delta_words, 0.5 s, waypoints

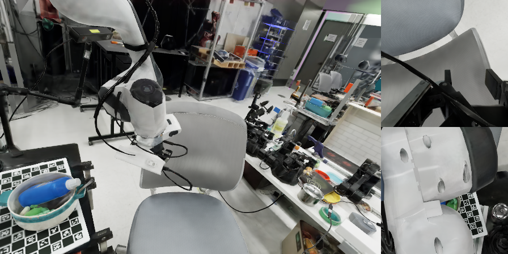R -38 463 527, 8 92 39, -97 -2 25, 49. Camera 657, 11 49 87, 98 -22 0

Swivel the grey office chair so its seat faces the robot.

R right 9 down 18 away 50 tipaway 1 tipright 1 close 1
